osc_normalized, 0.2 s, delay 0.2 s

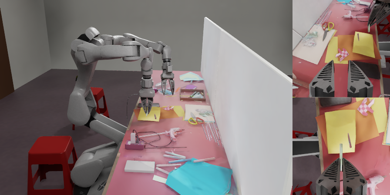R 370 -51 78, 1 2 -100, 100 -4 1, 8. L 501 268 106, 9 -46 -88, -97 -25 4, 59. Camera 542 -1766 810, -10 93 -34, 99 10 0

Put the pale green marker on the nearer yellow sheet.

[-0.056, 0.164, -0.125, 0.000, 0.003, 0.021, 1.00, 0.000, 0.000, 0.000, 0.000, 0.000, 0.000, 0.00]
